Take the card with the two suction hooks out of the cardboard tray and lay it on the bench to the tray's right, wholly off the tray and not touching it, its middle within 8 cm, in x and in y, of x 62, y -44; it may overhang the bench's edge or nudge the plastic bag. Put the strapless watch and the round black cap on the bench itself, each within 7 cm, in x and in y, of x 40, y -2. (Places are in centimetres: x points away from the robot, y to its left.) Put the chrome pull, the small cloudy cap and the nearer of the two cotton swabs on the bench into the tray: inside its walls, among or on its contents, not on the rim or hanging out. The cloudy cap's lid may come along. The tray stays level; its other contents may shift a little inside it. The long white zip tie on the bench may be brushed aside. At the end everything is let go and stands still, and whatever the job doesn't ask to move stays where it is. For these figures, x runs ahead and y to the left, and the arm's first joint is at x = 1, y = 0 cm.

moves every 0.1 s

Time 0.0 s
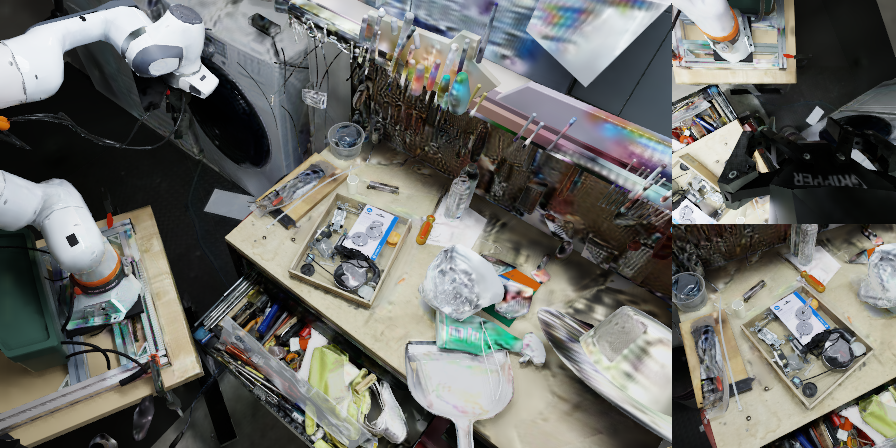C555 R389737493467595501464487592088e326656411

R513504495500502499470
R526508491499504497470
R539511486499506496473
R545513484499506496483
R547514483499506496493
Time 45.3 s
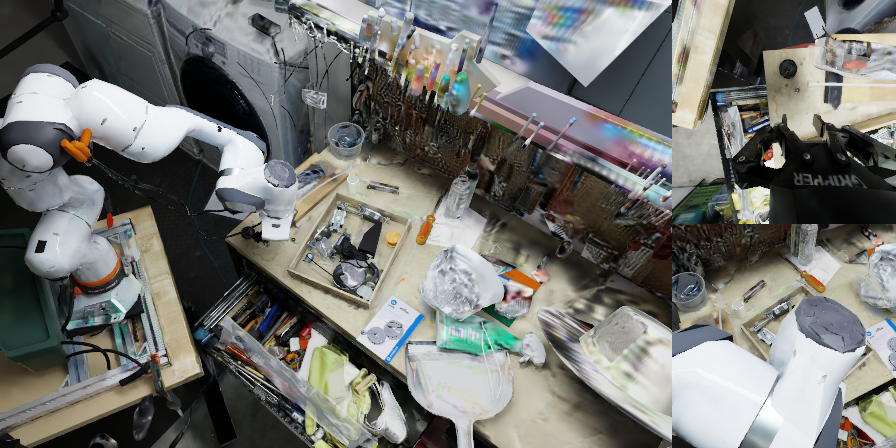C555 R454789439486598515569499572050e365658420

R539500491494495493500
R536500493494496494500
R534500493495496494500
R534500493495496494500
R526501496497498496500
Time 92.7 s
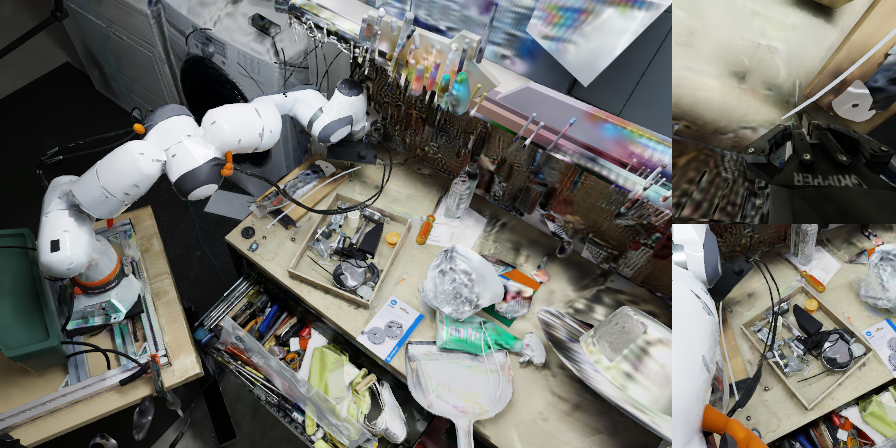C555 R508803517502599513401500516014e413704441

R499504501
R499504501
R499504500
R499504500
R499504500
R499504500
R499499500
R499495500
R501495501500499500506
R503495501500499500506
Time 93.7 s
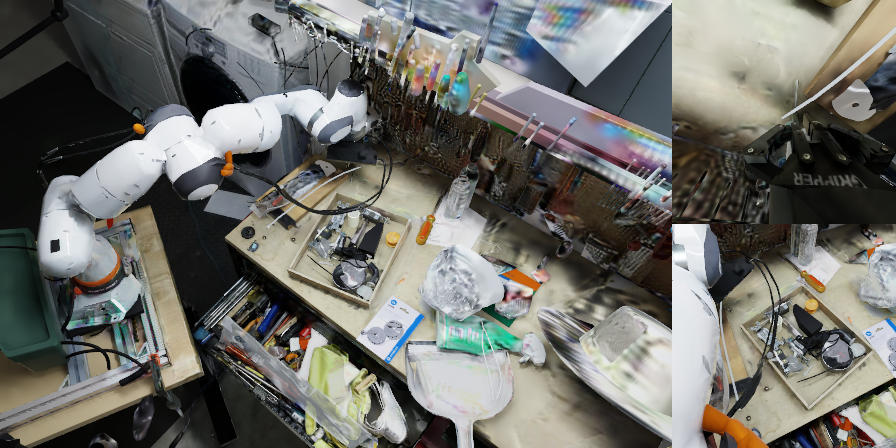C555 R508802517502599513401500517018e413704441

R506496502
R507498502
R505501501
R502504500
R500504499
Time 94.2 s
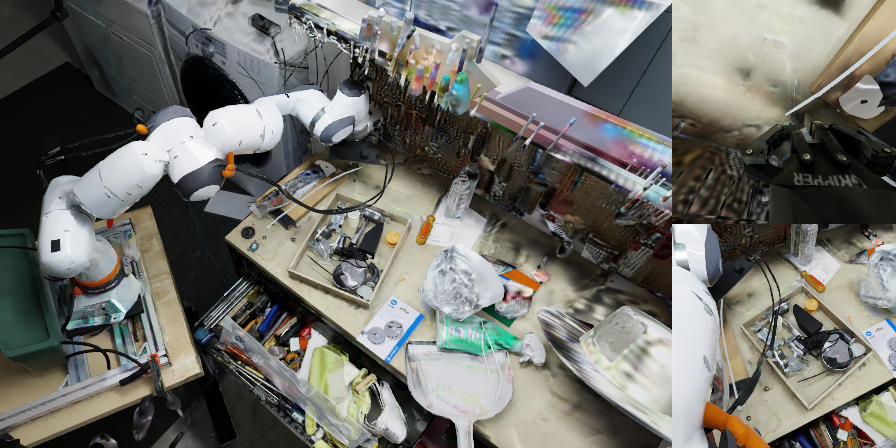C555 R510803518504599514402501517021e414706442

R499503499
R498503498
R497503498
R497503498
R497503498
R497503498
R497503498
R497503498
R497503498
R497503498
R497503498
R497503498
R497503498
R498497498
R498491499
R498488499
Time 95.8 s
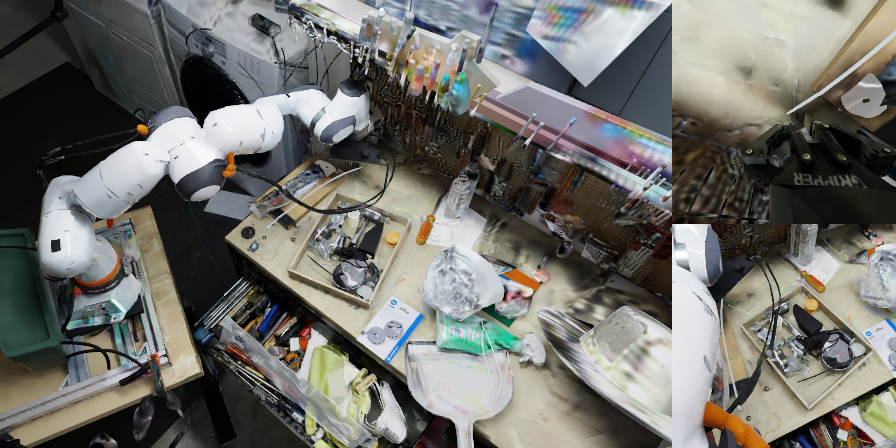C555 R511802518504599514402502517021e414707443

R497484498499498502500
R500484498499498502500
R502485498498499503500
R504487498498499503500
R505489499499498503500
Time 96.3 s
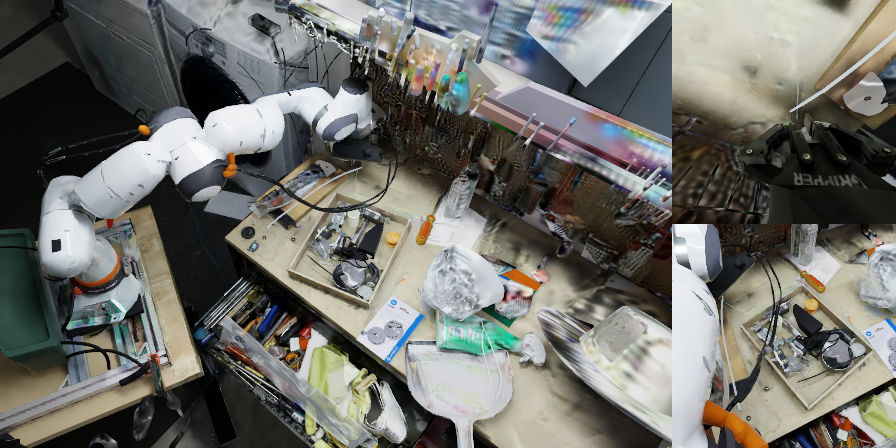C555 R513801518504599513402502517021e414708443

R503491500
R500490500
R498490500
R497488499
R496488499
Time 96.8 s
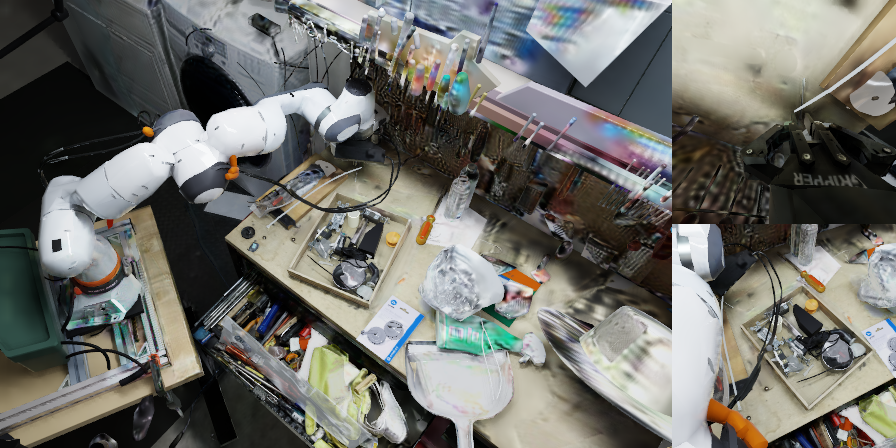C555 R514802518503599514401501517021e415711444

R496487499
R496489499
R497492499
R497495499
R497497499
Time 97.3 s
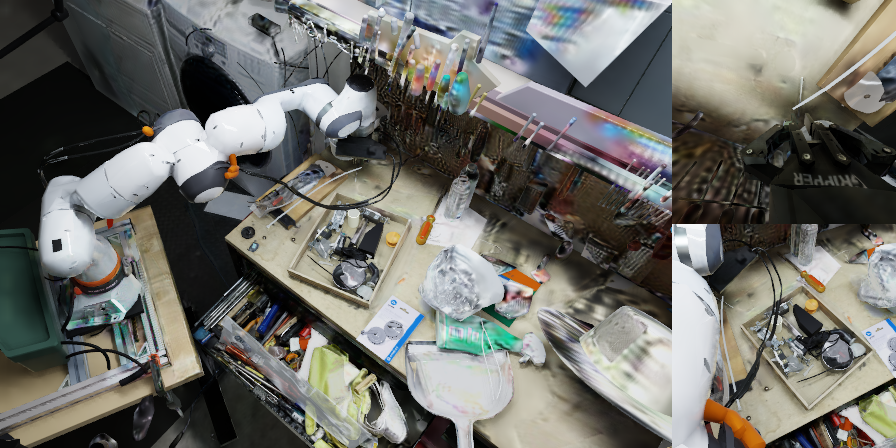C555 R514799518502599513401500516021e414711445

R497498499
R497498499
R498499499
R498499499
R498500498
R499500497
R499501497
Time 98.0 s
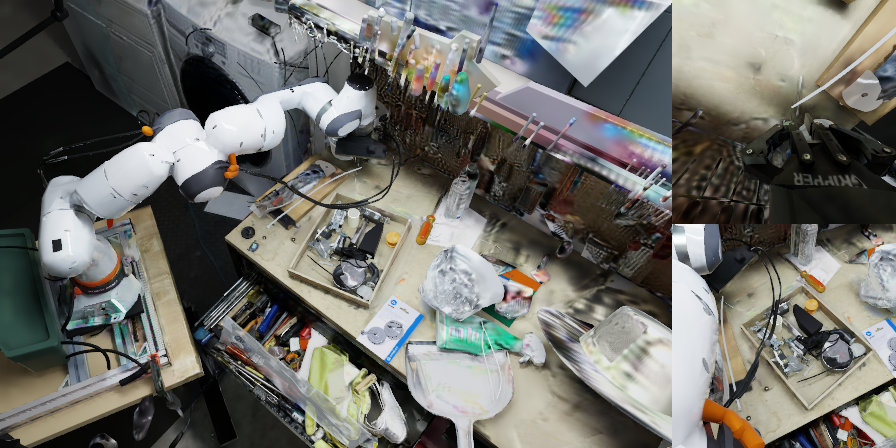C555 R513799519501599513401499515021e414710445

R499501498
R499501498
hold
hold
hold
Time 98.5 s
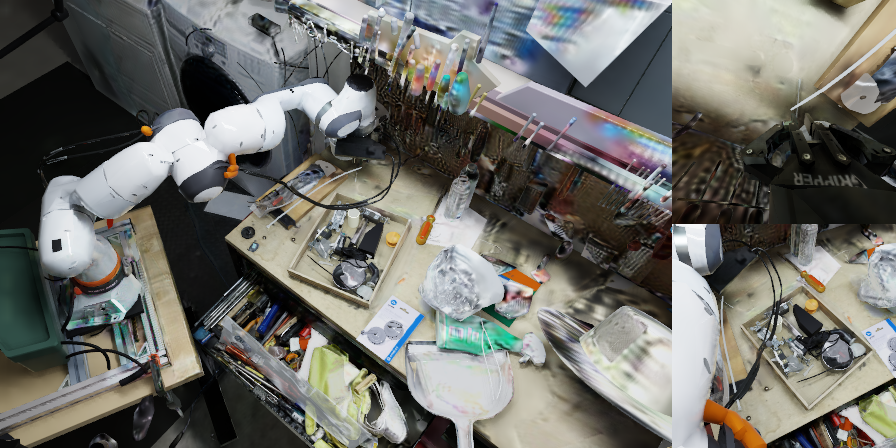C555 R513799518501599513401499515021e414710444

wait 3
R502504502
R502507502
R502508502
R503510502
R504512502
R505512503
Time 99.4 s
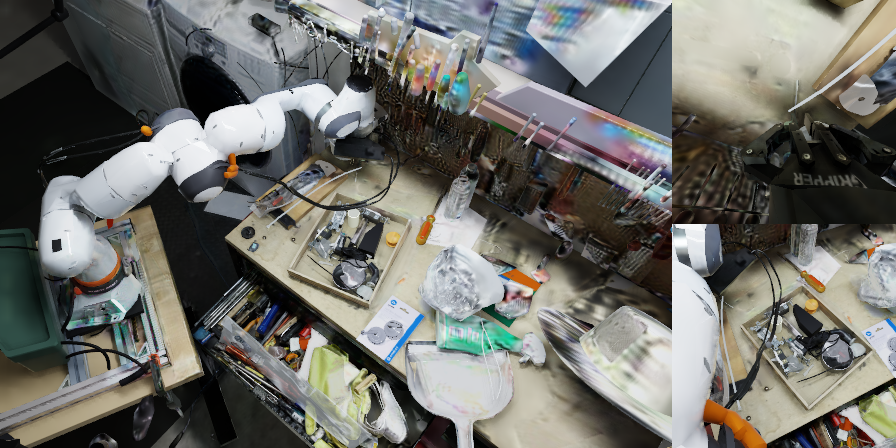C555 R512800518500599512401498515021e414710444

R506512503
R507513503
R507511503
R508510503
R508508503
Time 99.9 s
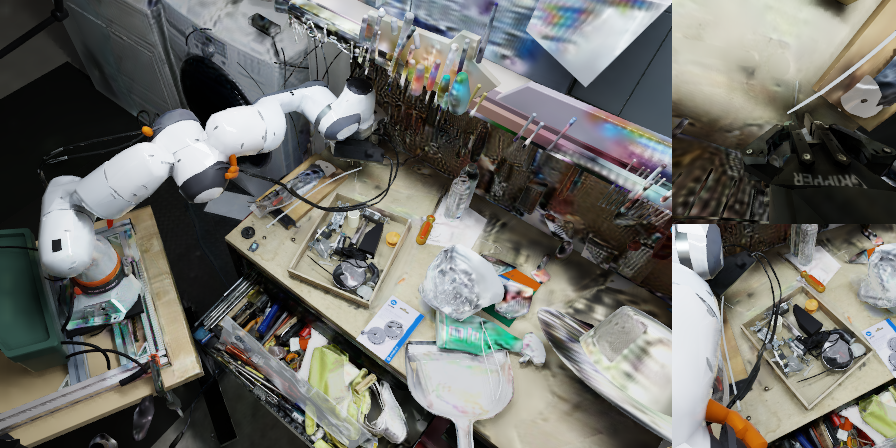C555 R511802518500599512401498515021e415710444

R508507503
R508506503
R508506503
R507506502
R506505501
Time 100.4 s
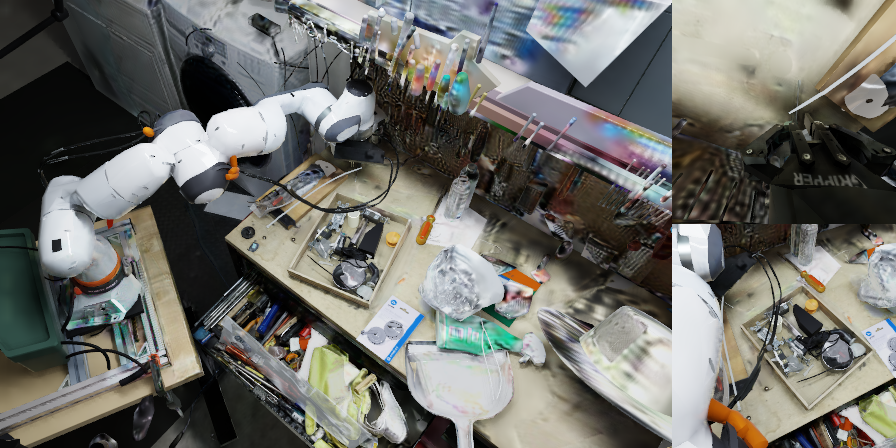C555 R512803518500599513401498515021e415711444

R505502501
R504500501
R502500501
hold
hold
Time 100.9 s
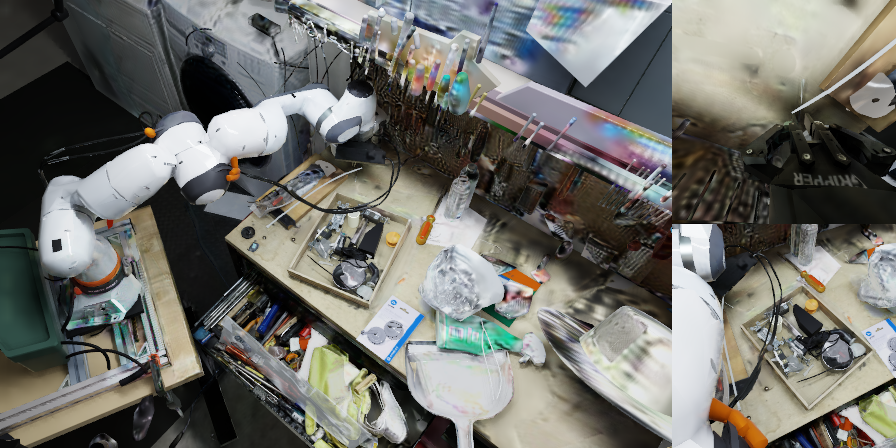C555 R513803519501599514401499516021e415712444

hold
hold
hold
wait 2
R500500499499501500479
R499500499499501500479
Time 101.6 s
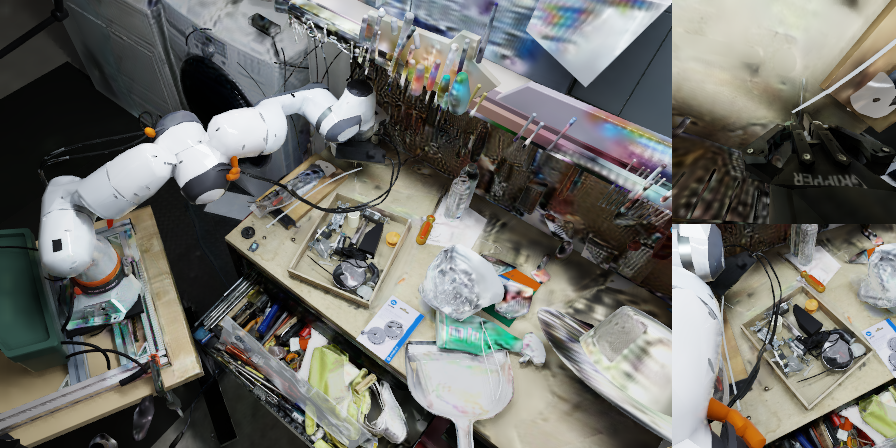C555 R514803519502599513401500515013e415712445

R499500499500501500483
R499501500500501500492
hold
hold
R508495498
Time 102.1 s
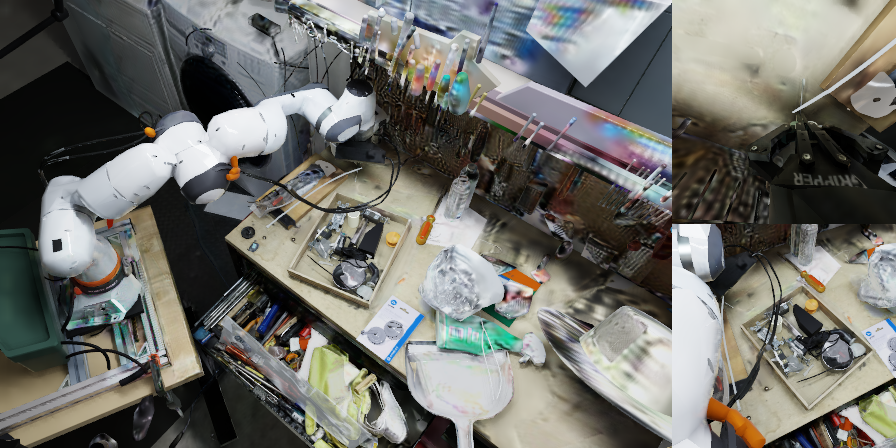C555 R514803519502599513401500516003e415713445

R518490496
R521482494
R521476494
R517467494
R515460494
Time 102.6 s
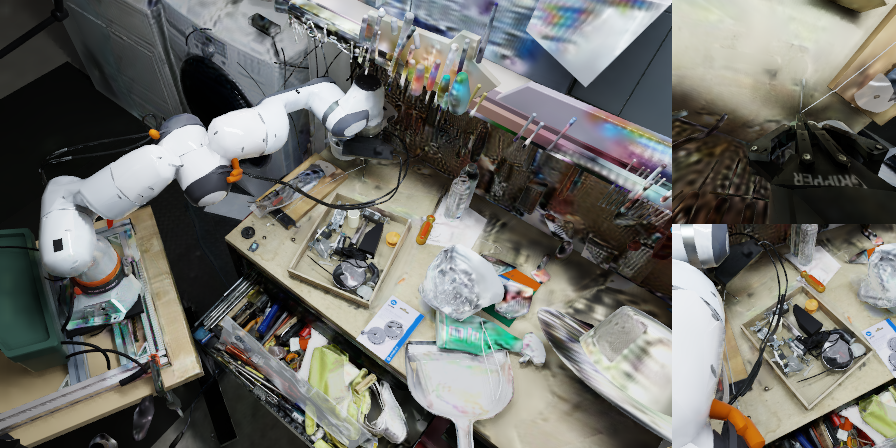C555 R520796516503599512402501518003e415716446

R510469497501497501498
R505481499501497501498
R502494502501497502498
R500501502501497502498
R500503502502497502498e501510503
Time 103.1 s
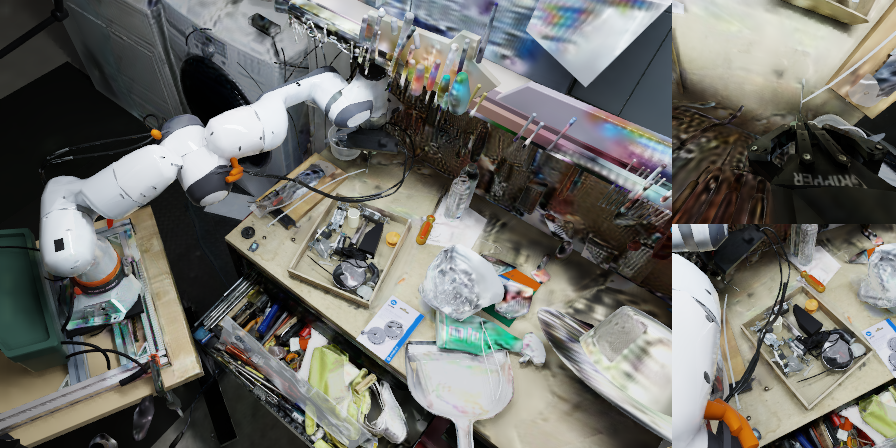C555 R522790515503599511402501518003e415718448

R500502501502498501498
hold
R499497500
R499497501
R499498500
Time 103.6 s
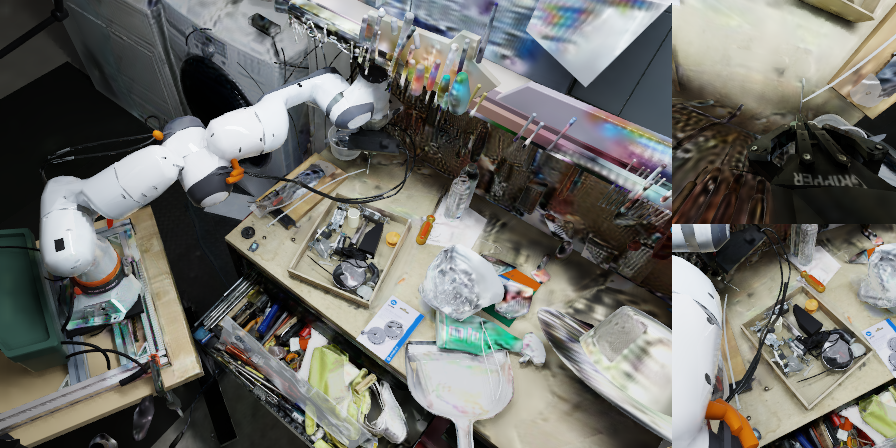C555 R522790515502599513401500516003e416719448

hold
hold
hold
R499499485500502500498
R500499471500504500498
R500498458500505500498
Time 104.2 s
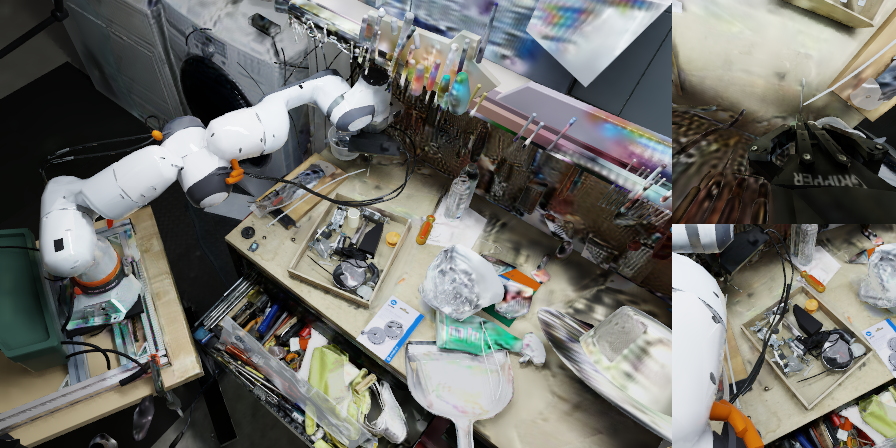C555 R523790512502599513402500517003e416717446

R499496450500507500498
R496495449500507500498
R493495450500507500498
R491496453500507500498
R491496454500507499498
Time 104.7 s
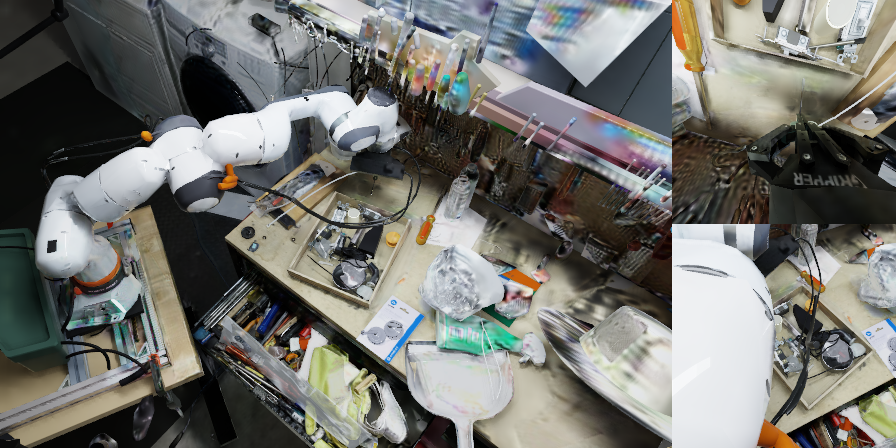C555 R525790493502599513403499525003e416706435

R491497455500507499498
R491497455500507499498
R491497455500508499498
R492496455500507498498
R492496455500507498498
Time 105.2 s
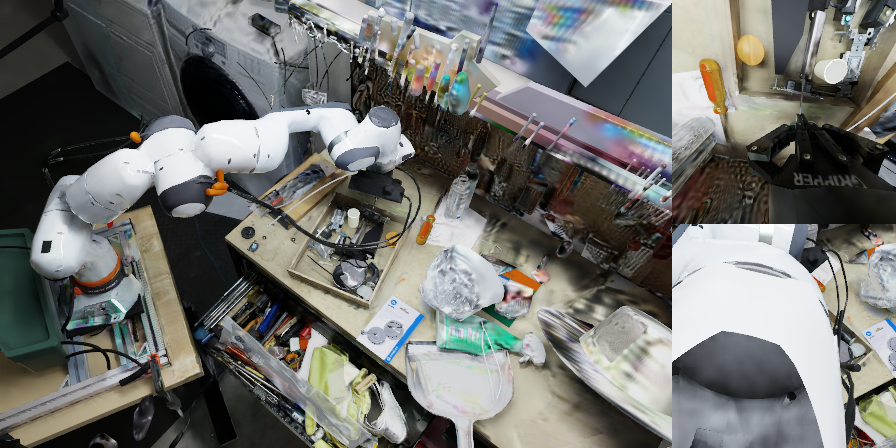C555 R526789475503599513406498534003e414698426

R492496456500507498498
R492496456500507498498
R492496459500506498498
R492496471500504498498
R492498476500503498498
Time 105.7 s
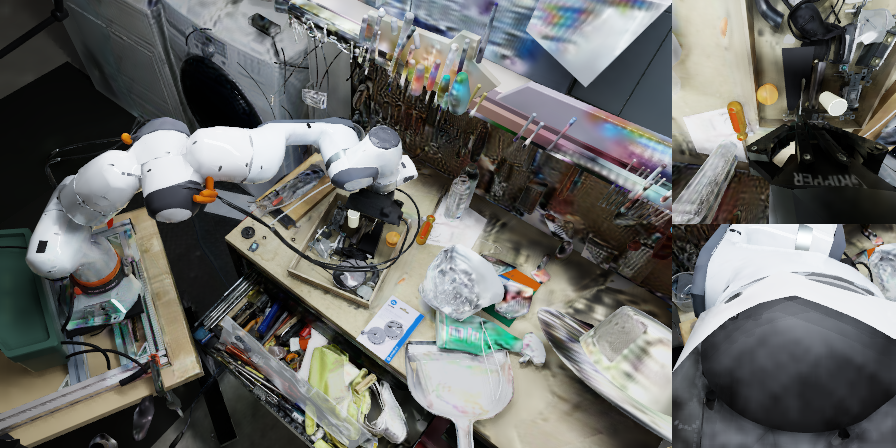C555 R526789458503599512409498542003e411693419

R493499481500503498498
R494500484500502498498
R495503487
R495505490
R495506493
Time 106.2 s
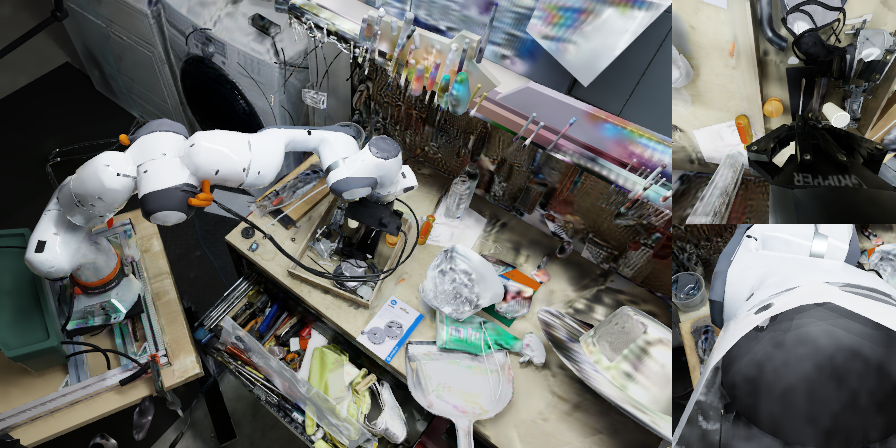C555 R525790452503599511410498544003e411692417

R495506495
R496505497
R497506499
R497507501
R497507502
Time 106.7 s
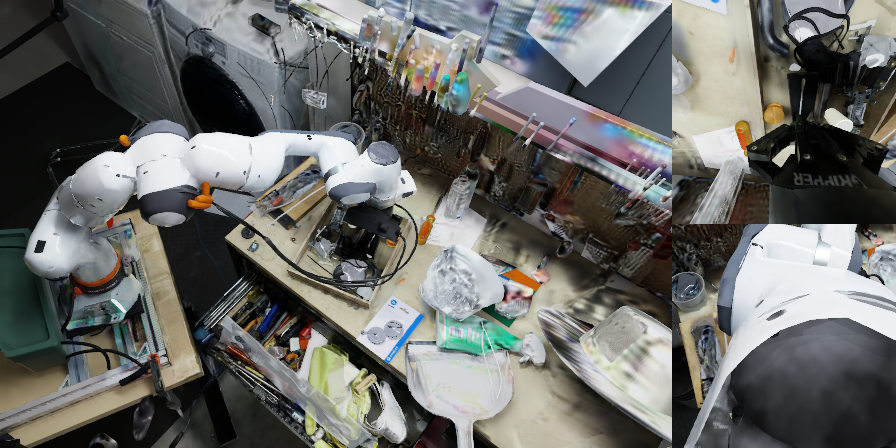C555 R525793450503599511410498544003e411692416

R498505503
R498503503
R499502503
R499502503
R499501503
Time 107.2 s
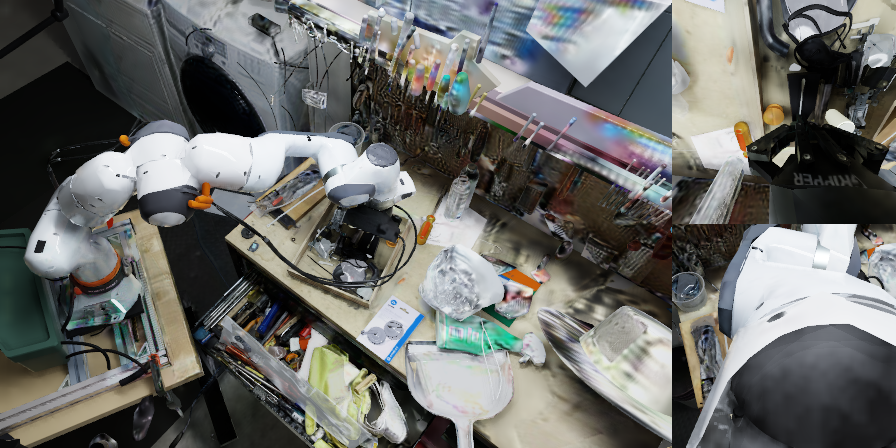C555 R525794450504599511410499544003e411692416

R498501502
R497499502
R497497501
R497497501
R498497501
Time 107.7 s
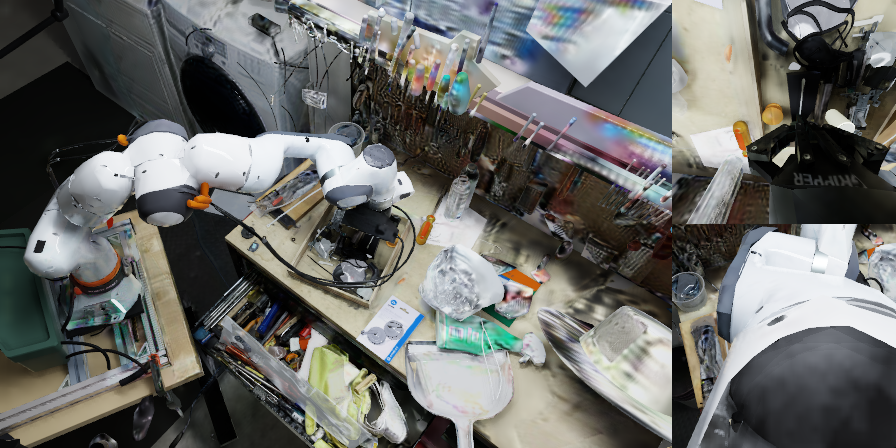C555 R524794450505599512410500544003e410691416

hold
hold
hold
hold
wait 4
R501501500500501500514
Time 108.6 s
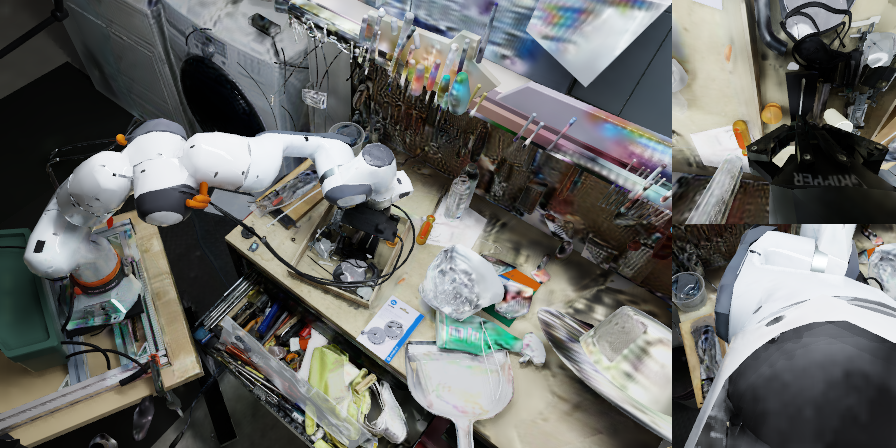C555 R524793450505599512410500544003e410691416

R501500500500501500514
R501499500500501500512
R501498500
R500487500
R500475500
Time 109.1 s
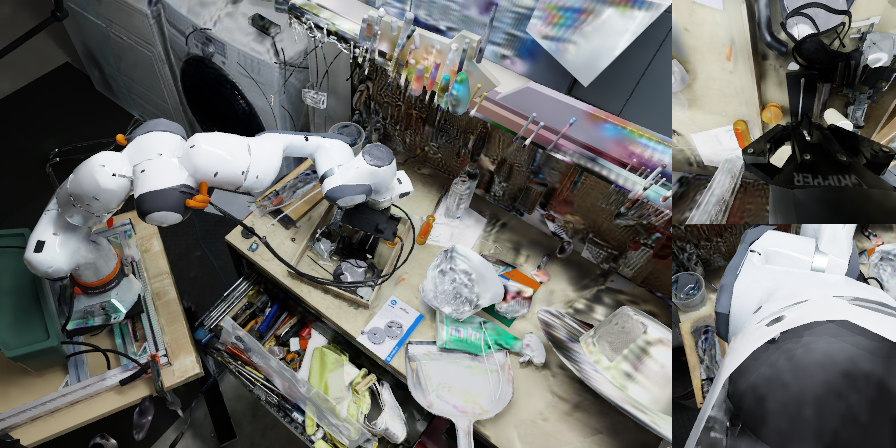C555 R524793450506599512410500544017e409690416

R496467499
R491464498
R481466497500501502540
R473470496500501503540
R464473494500501503540
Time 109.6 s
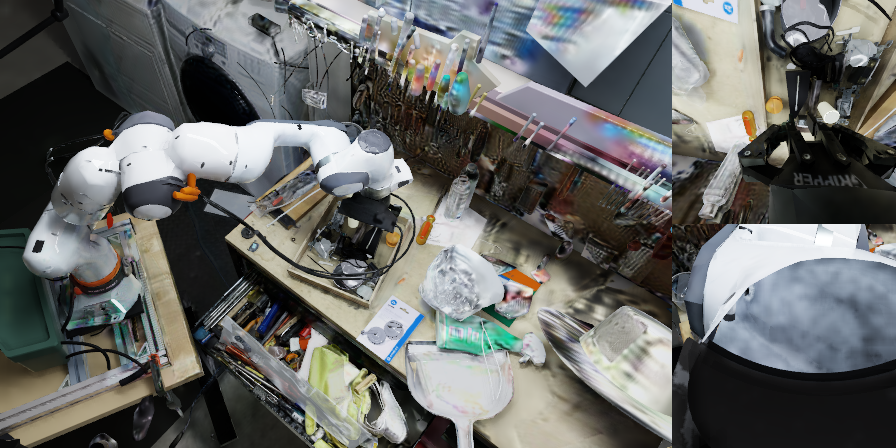C555 R523781450508599512410502544033e405684415

R458474493500501503540
R465481494500500503540
R474488496500500502540
R483494498500500502533
R489498500501500502524
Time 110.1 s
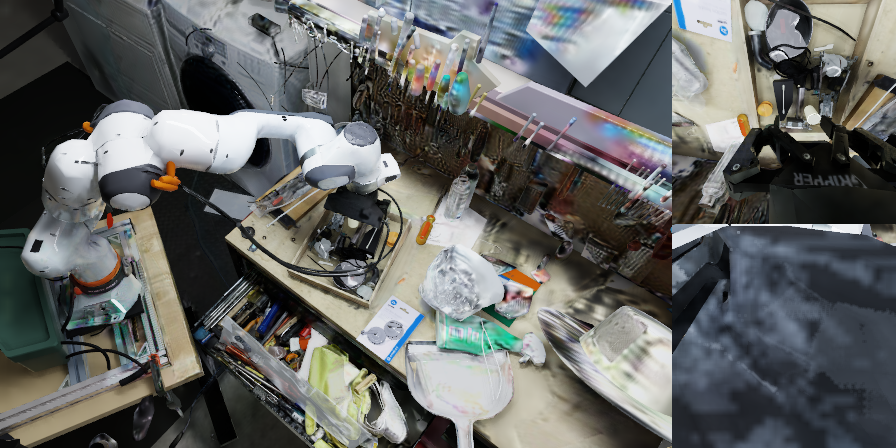C555 R515776448507599511410501544077e398677415

R493500501501500501515
R495499501501500501506
R497498500
R498497500
R499497500
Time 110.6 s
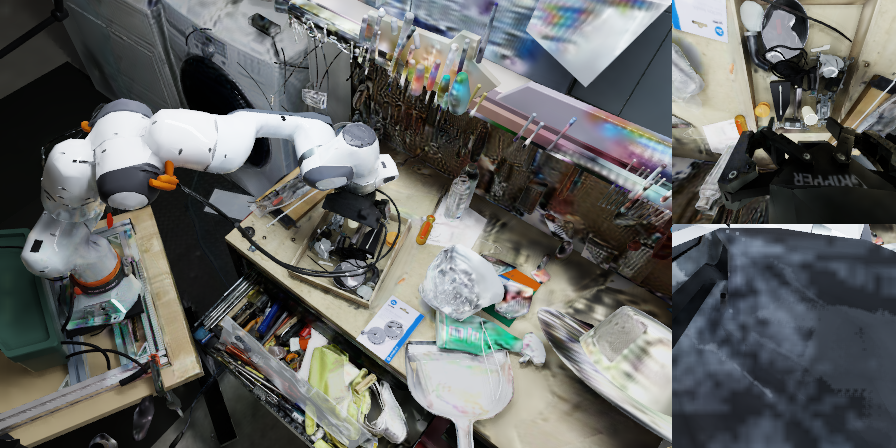C555 R513776448506599512410500544088e397676415

hold
hold
hold
hold
hold
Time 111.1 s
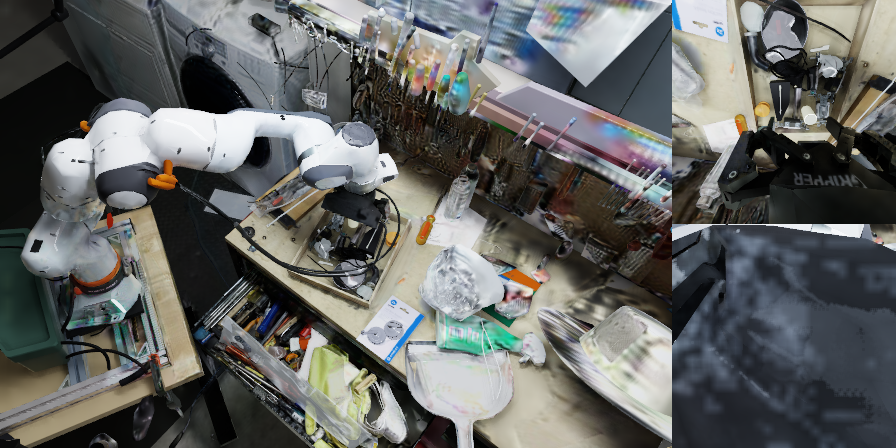C555 R513775448506599512410500544088e397676415

hold
hold
hold
hold
hold
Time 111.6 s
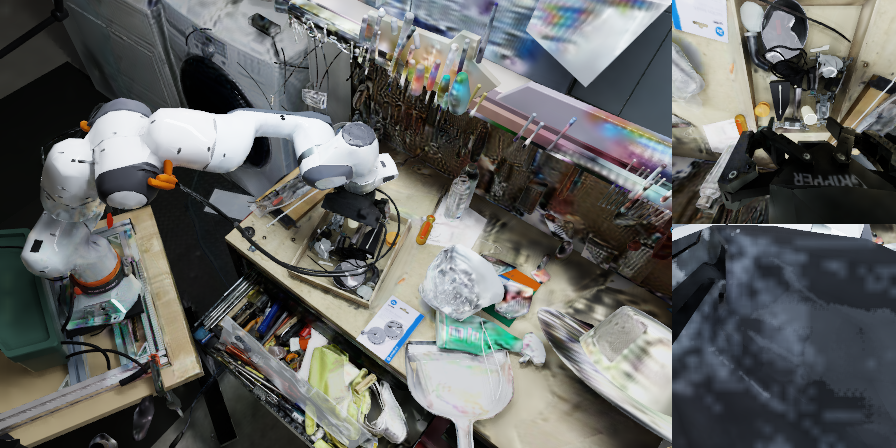C555 R513775448506599512410500544088e397676415

hold
hold
hold
hold
hold
